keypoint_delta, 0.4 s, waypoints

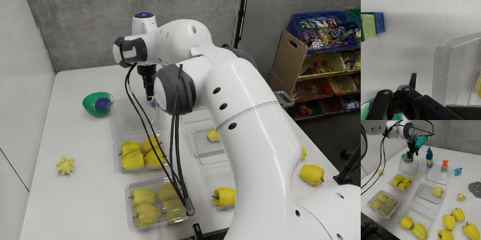R -139 648 911, -5 100 8, 24 9 -97, 87. Camera 860, 0 66 75, 100 0 0

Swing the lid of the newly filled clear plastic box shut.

R495499497498502501501499492
